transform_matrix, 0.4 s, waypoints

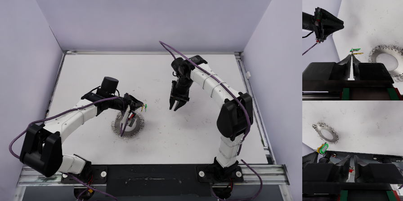R 270 -98 159, -7 23 -97, -21 -95 -21, 12. L 274 54 169, 4 -86 -50, -54 41 -74, 3. Camera -172 9 946, 52 0 -86, -1 -100 0
right matrix: 0.975 -0.211 -0.071 0.270 -0.190 -0.955 0.230 -0.098 -0.117 -0.210 -0.971 0.159; gripper: 0.012
left matrix: -0.841 -0.540 0.036 0.274 -0.298 0.405 -0.864 0.054 0.452 -0.737 -0.501 0.169; gripper: 0.003

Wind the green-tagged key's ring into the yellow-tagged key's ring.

right matrix: 0.958 -0.286 0.016 0.268 -0.277 -0.911 0.305 -0.074 -0.072 -0.297 -0.952 0.165; gripper: 0.011
left matrix: -0.549 -0.820 0.161 0.275 -0.575 0.231 -0.785 0.106 0.606 -0.523 -0.599 0.195; gripper: 0.000
